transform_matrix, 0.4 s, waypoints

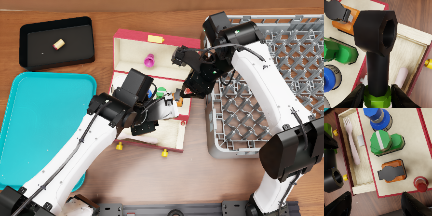R 337 -45 203, -10 51 -85, 85 -40 -34, 46. L 269 54 162, 21 -36 -91, -97 -20 -14, 24. Camera 32 36 907, 33 -1 -94, -2 -100 1
right matrix: 0.516 0.851 -0.096 0.337 0.760 -0.404 0.510 -0.045 0.395 -0.336 -0.855 0.203; gripper: 0.046
left matrix: 0.131 -0.969 0.210 0.269 -0.911 -0.202 -0.360 0.054 0.391 -0.144 -0.909 0.162; gripper: 0.024

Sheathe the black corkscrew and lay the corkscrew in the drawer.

right matrix: 0.179 0.983 0.041 0.378 0.938 -0.183 0.293 -0.066 0.296 -0.014 -0.955 0.160; gripper: 0.040
left matrix: -0.197 -0.950 0.243 0.263 -0.980 0.199 -0.017 0.124 -0.033 -0.241 -0.970 0.065; gripper: 0.018
